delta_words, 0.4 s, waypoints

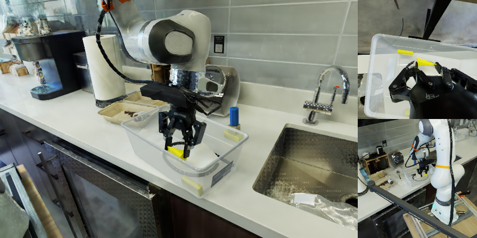R -25 347 493, -18 96 -23, -79 0 62, 60. Camera 419, -3 45 89, 100 6 0

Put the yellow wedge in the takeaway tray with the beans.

R left 27 up 101 away 56 tipaway 1 ccw 2 tipright 1 close 40
